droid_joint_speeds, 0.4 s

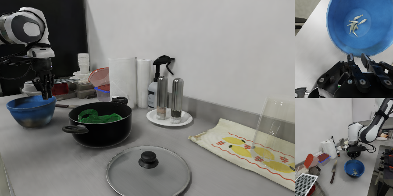R joints 22 19 5 -133 -9 151 82, 467 246 141, 2 -1 -100, 72 69 1, 27. Camera 239 -596 368, 68 68 -29, 71 -70 2

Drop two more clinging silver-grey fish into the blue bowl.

[-0.26, 0.06, -0.01, 0.09, 0.03, 0.00, -0.46, 0.69]
